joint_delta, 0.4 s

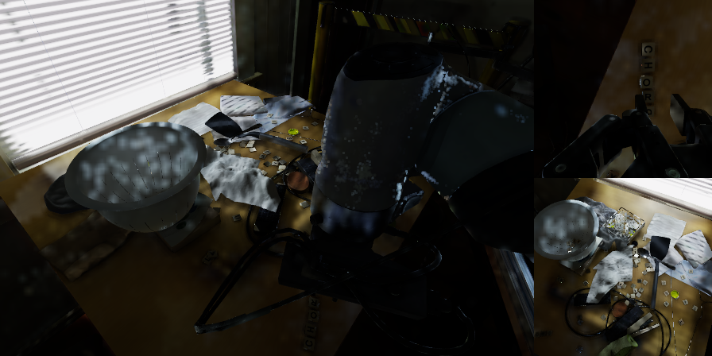R joints 31 11 -3 -138 1 150 118, 445 237 118, 1 3 -100, 100 0 1, 29. Camera 479 479 542, 18 -73 -66, -97 -25 1

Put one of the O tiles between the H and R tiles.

R513498488502486484513499
